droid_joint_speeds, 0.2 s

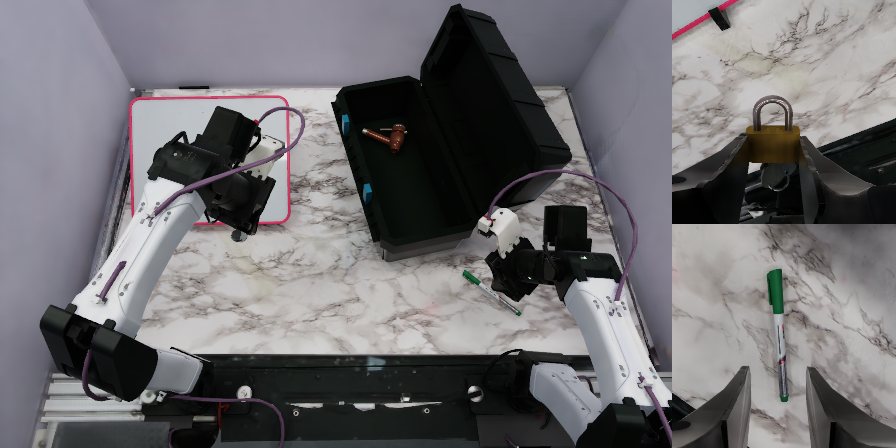R joints -5 53 37 -47 -23 -44, 201 -274 95, 44 36 -83, 70 -71 6, 37. L joints -22 80 85 -71 2 4, 257 204 220, 35 -17 -92, -44 -90 0, 35. Camera -157 43 956, 48 0 -88, 0 -100 0

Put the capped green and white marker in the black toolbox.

[-0.04, 0.08, -0.04, 0.08, 0.00, -0.07, 0.61, 0.00, 0.00, 0.00, 0.00, 0.00, 0.00, 1.00]
